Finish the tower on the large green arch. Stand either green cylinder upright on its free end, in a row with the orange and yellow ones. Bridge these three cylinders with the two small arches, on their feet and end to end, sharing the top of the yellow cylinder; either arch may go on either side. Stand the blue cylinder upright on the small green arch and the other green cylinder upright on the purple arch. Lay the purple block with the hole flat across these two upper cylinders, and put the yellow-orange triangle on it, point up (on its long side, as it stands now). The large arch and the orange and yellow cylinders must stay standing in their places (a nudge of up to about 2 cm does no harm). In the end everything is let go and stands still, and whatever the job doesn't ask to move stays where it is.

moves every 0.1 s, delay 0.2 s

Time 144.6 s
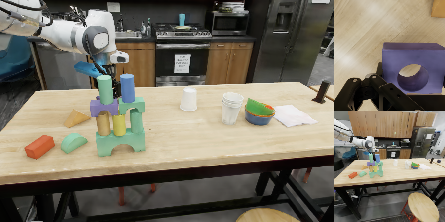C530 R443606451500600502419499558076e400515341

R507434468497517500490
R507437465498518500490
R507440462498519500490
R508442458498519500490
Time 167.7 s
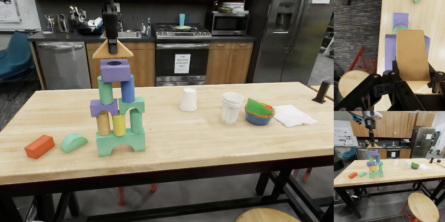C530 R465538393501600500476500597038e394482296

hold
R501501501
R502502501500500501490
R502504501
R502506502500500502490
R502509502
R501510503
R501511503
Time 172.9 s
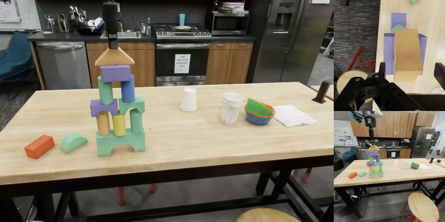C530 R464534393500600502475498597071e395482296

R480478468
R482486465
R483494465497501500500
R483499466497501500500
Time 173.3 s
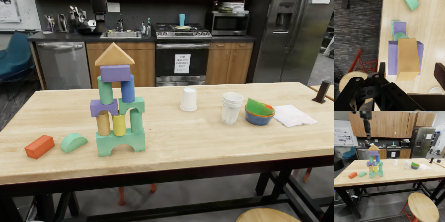C530 R460525388499600503475497597071e393480292

R483502469
R484503471
R487503477
R488503479498500499516
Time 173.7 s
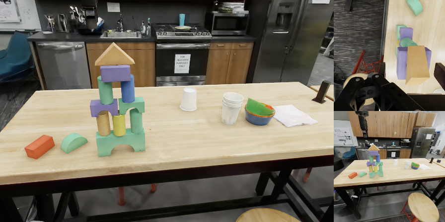C530 R457523382498600502476497597071e391479285

R489503480498500499516
R491504482498500499513
R491504483
R491504483
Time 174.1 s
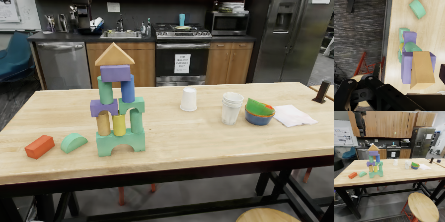C530 R454522378498600502476498597085e390478281

R492504485
R492503486
R492503485
R493503487
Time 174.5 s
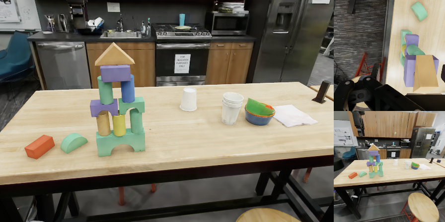C530 R453523376498600502476498597087e389478278

R494503488
R496503490
R497504491
R497504492
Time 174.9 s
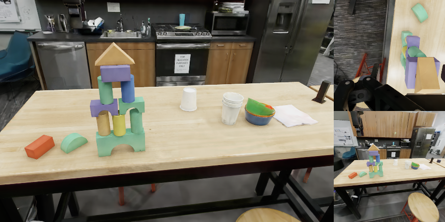C530 R452522375498600502476498597087e389478277

R497504492
R497503493
R497501495
R499500498
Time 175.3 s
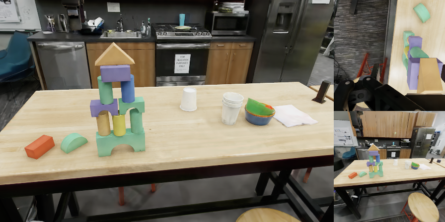C530 R452523374499600501476499597087e389478276

hold
hold
R502501501
R502501502
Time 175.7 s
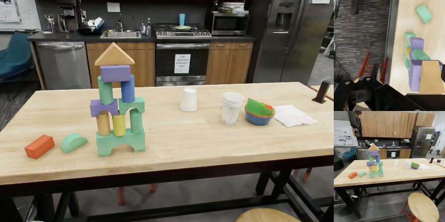C530 R451523372499600500476500597087e388478274

R502500502
R502500502
R502500502
R502500502
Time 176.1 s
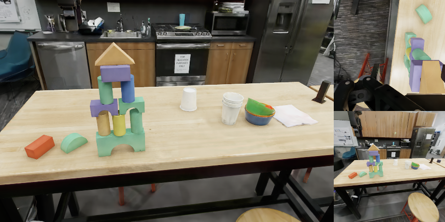C530 R451523372499600500476500597087e388478274

R501500502
hold
hold
hold
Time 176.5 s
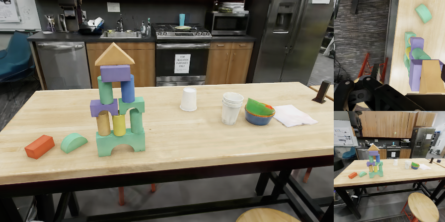C530 R451523372499600501476499597087e388478274

hold
hold
hold
hold
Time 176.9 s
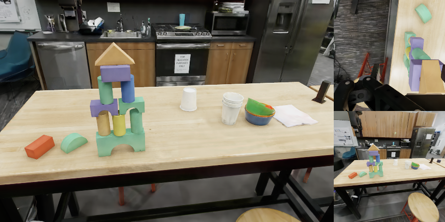C530 R451523373499600500476499597087e388478274

hold
hold
hold
hold
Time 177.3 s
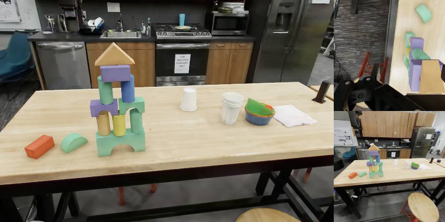C530 R451524373499600500476499597087e388478274

done
